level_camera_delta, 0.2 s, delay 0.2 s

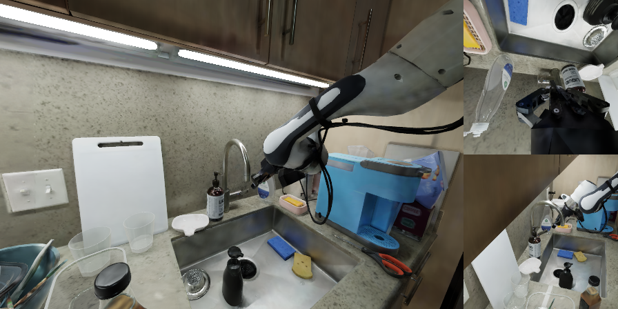R 104 274 638, -39 82 42, -74 -1 -67, 0. Camera 431, 1 22 98, 100 -3 0

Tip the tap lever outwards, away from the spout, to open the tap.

R467539536500502500500
